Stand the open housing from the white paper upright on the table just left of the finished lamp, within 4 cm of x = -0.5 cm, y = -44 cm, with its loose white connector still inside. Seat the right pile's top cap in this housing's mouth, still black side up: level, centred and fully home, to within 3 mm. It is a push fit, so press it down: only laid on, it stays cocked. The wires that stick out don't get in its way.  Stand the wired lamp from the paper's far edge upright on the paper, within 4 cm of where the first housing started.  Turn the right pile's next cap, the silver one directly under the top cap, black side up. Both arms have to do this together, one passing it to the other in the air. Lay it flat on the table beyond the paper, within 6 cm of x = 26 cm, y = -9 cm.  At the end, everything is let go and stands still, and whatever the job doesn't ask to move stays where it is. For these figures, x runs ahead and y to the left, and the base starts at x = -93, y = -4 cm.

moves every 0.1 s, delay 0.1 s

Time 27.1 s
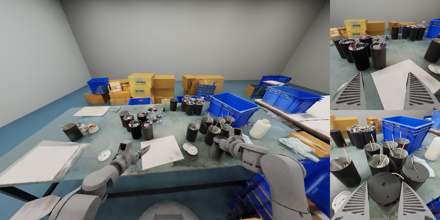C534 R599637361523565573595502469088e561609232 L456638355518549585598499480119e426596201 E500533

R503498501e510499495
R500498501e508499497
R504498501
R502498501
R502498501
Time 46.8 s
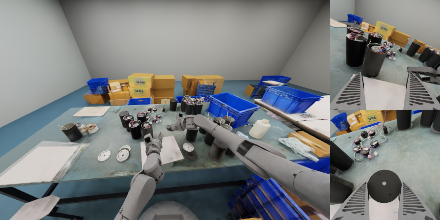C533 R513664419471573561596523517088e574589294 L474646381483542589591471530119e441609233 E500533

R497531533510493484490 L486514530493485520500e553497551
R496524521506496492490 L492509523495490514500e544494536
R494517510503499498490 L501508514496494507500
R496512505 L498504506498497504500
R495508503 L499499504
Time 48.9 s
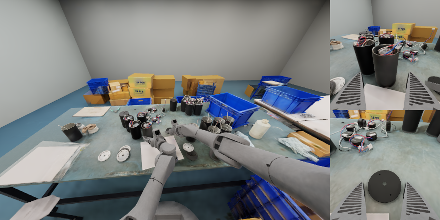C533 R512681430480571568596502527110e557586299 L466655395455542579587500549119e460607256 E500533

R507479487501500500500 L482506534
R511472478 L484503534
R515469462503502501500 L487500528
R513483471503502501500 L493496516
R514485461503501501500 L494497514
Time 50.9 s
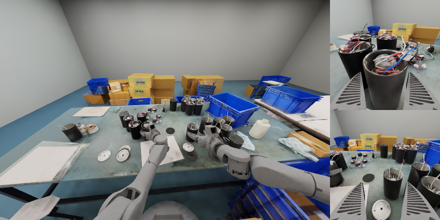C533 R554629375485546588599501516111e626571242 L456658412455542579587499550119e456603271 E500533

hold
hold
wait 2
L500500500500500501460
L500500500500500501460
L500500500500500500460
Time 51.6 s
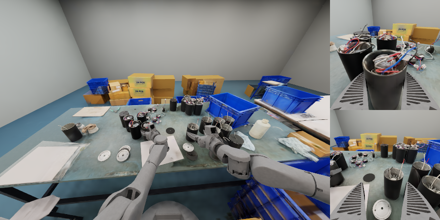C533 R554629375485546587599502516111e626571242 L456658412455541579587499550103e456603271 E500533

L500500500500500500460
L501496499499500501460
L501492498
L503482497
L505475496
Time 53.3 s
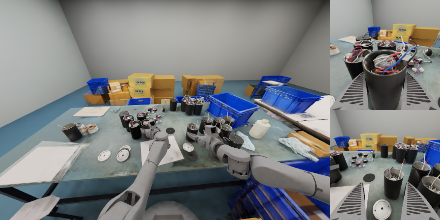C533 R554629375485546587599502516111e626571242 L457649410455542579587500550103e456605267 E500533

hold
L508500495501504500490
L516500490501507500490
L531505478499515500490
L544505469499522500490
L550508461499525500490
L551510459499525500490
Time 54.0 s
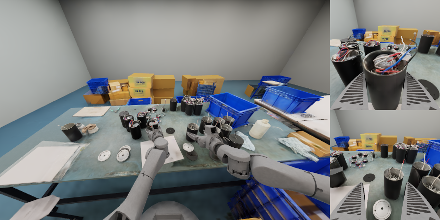C533 R554629375485546587599502516111e626571242 L474647402477540588597499526103e450608256 E500533

L552510460499525500490
L552508460499526500490
L543511467499521500490
L532514474499516500490
L517516486499509499490
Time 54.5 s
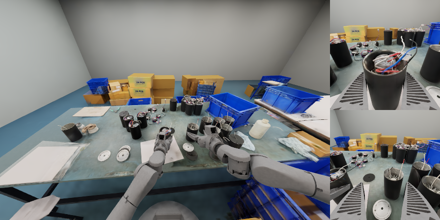C533 R554629375485546587599502516111e626571242 L500651385515541590599500484103e435609243 E500533

L506517495500503499490
L501516499
L502512499
L500505501
L500504500
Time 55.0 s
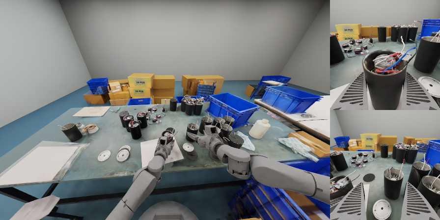C533 R554629375485546587599502516111e626571242 L502658383519542589598499479103e432608242 E500533

L501504500
L501503499
L500504499
L500504499
L500504499
L500503498
L500503498
L500503499
L500503499
L500502499500500500519
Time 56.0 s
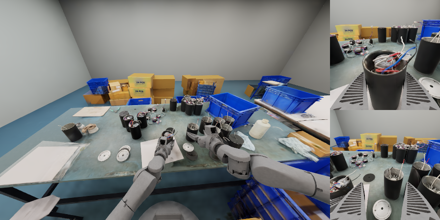C533 R554629375485546587599502516111e626571242 L503658383520541589598499479103e433608242 E500533

L500502499499500500519
L499501494499500500518
L498499489
L494497477
L491494467
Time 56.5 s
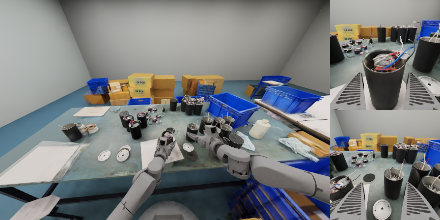C533 R554629375485546587599502516111e626571242 L503657380520541589598499478120e431608240 E500533

L489491461
L488488460
L488485462
L489483463
L491488473
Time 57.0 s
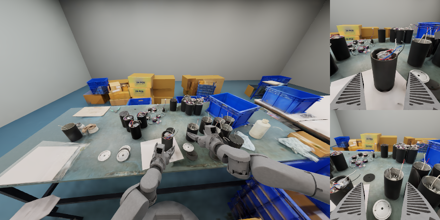C533 R554629375485546587599502516111e626571242 L499650362520541589598498478120e425605225 E500533

L493494482
L494497492
L496499498
L497500500
L497500500
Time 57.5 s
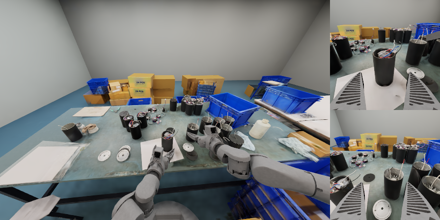C533 R554629375485546587599502516111e626571242 L498647356520541589598498478120e423602219 E500533

L497500500
L497500500
L498499501
hold
hold
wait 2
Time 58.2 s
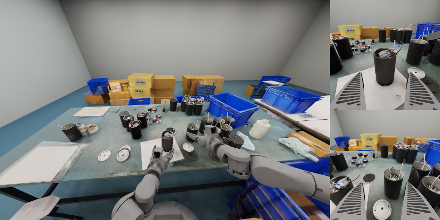C533 R554629375485546587599502516111e626571242 L497647356520542589598499479120e423602219 E500533

hold
hold
hold
hold
hold
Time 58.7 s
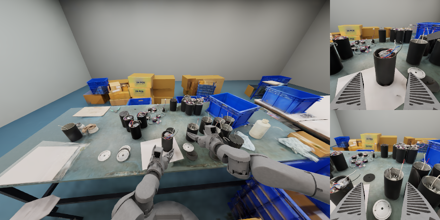C533 R554629375485546587599502516111e626571242 L497647356520542589598499479120e423602219 E500533

hold
hold
hold
hold
hold
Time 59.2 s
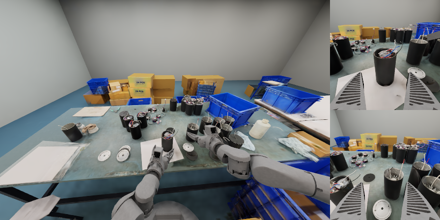C533 R554629375485546587599502516111e626571242 L497647356520542589598499479120e423602219 E500533

done
